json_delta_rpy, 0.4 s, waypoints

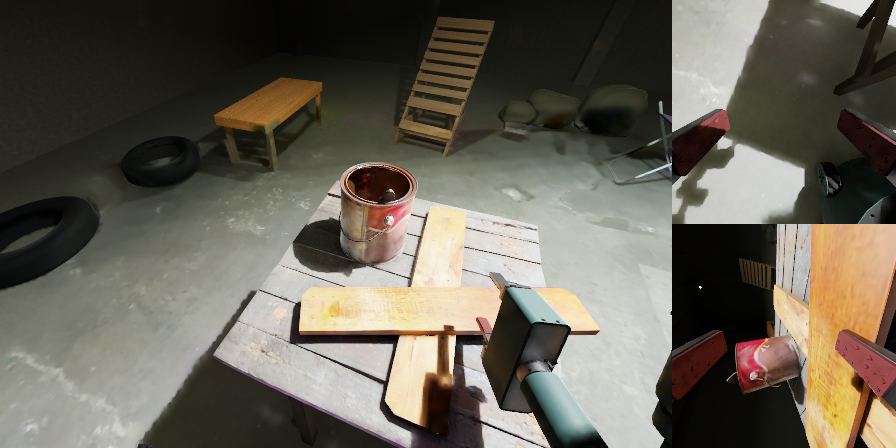R 622 -271 121, 93 -12 -34, -34 4 -94, 86. L 467 410 -307, 44 1 -90, -2 -100 -2, 86. Base. Camera 346 -2 553, 74 -1 -67, 0 -100 0

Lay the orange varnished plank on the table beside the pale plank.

{"right": {"position": {"x": -34.8, "y": 8.6, "z": -7.0}, "rotation": {"roll": 0.4, "pitch": 1.6, "yaw": 7.2}}, "base": {"forward": -0.1, "left": 0.1, "turn_left": 0.0}}
